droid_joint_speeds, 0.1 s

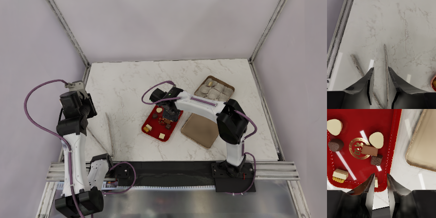R joints 53 109 89 -62 22 74, 245 -12 103, 36 -10 -93, -35 -94 -4, 20. L joints 15 45 52 -43 -1 0, 237 365 234, 79 20 -58, 25 -97 0, 23. Camera -190 -5 945, 50 4 -86, 0 -100 -4

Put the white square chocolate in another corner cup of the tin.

[0.40, 0.23, 0.30, -0.12, -0.02, 0.23, 0.77, 0.00, 0.00, 0.00, 0.00, 0.00, 0.00, 0.73]
